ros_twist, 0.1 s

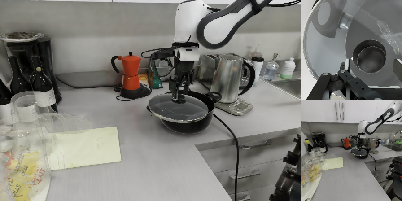R 618 21 162, 1 -1 -100, -4 -100 1, 71. Camera 256 654 515, 56 -69 -46, -77 -64 2

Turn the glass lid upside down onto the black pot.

twist: {linear: {x: -0.035, y: 0.041, z: 0.103}, angular: {x: -0.45, y: -0.01, z: 0.27}}
gripper: {position: 0.071}
